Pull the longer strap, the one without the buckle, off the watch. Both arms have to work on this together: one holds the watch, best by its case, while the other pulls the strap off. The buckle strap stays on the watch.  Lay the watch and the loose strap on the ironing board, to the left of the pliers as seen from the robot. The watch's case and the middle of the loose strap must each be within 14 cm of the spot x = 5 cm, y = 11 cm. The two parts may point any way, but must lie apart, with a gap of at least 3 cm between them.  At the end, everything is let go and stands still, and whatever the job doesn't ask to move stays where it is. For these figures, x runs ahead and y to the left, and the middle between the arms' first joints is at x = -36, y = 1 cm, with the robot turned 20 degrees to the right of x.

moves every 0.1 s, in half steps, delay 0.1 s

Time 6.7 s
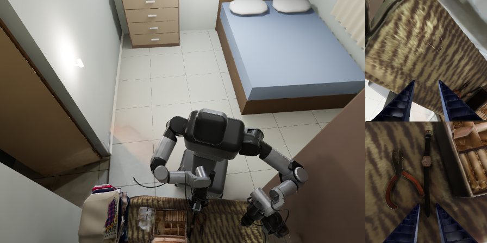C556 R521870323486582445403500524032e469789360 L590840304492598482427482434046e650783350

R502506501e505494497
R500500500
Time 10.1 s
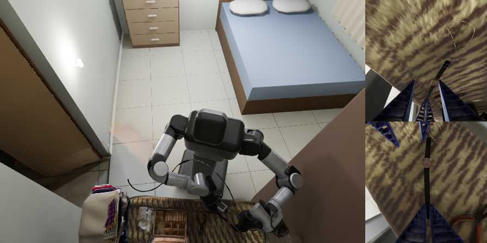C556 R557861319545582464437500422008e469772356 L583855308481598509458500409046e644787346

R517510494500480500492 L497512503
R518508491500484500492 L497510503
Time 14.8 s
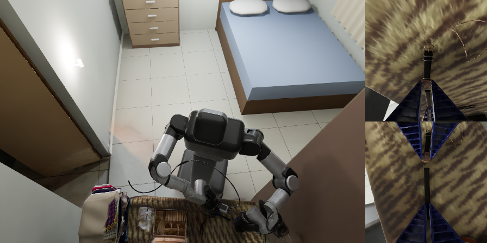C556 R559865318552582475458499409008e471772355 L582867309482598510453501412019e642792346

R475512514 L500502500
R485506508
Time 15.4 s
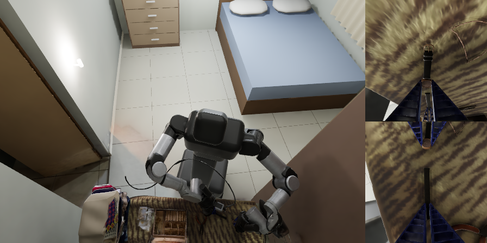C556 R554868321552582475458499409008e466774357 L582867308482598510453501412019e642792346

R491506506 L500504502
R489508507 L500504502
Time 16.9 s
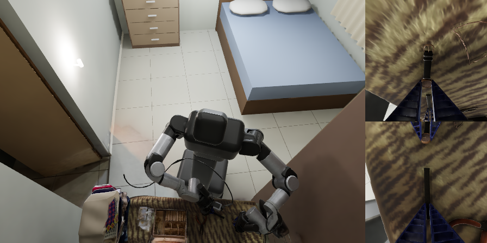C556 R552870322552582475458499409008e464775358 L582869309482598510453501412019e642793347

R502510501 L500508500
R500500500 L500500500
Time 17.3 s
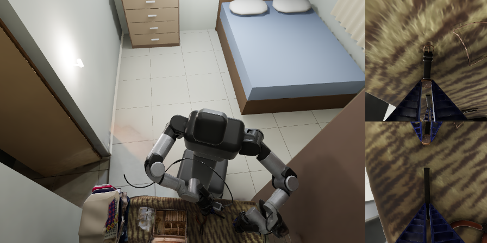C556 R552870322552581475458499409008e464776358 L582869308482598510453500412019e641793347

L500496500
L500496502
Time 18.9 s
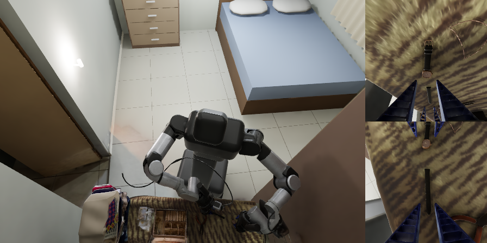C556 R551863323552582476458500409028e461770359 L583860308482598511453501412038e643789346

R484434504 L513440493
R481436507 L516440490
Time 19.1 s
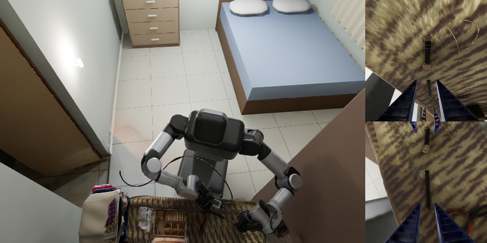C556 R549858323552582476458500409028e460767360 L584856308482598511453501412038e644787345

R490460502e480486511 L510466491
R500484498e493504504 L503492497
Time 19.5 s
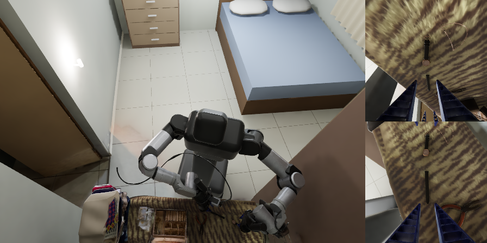C556 R547852324552582475458500409028e456764361 L585850307482598510453501412038e645784345

hold
hold
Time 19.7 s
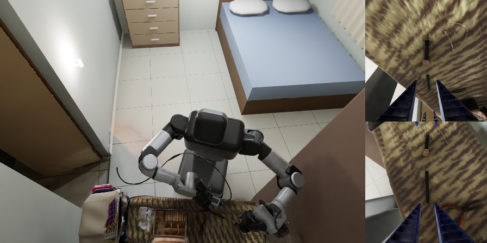C556 R547852324553581475458500409028e456764361 L585850307482598510453501412038e645784345

hold
hold
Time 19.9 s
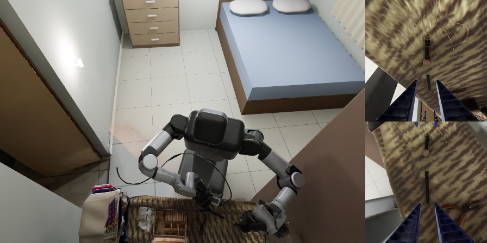C556 R547851324553581475458499409028e456764361 L585850307482598510453501412038e645784345

hold
hold
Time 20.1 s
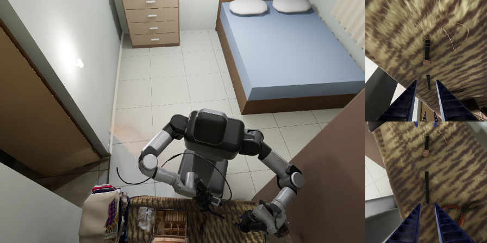C556 R547851324553581475458499409028e456764361 L585850307482598510453501412038e645784345

hold
hold
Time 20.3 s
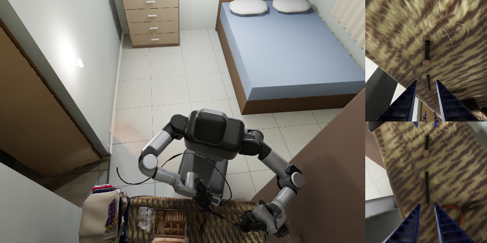C556 R547851324553581475458499409028e456764361 L585850307482598511453501412038e645784345

hold
hold
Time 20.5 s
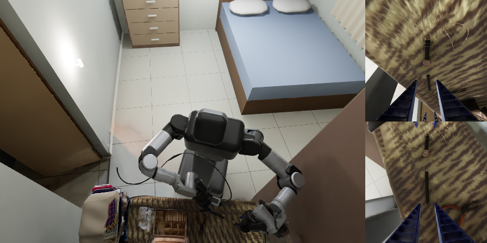C556 R547851324553581475458499409028e456764361 L585850307482598511453501412038e645784345

hold
hold
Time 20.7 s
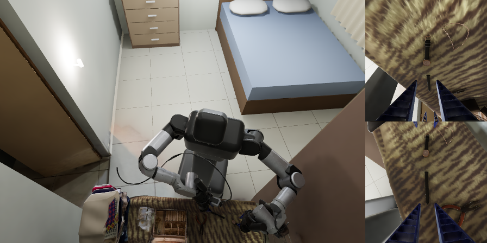C556 R547851324553581475458499409028e456764361 L585850307482598511453501412038e645784345

done
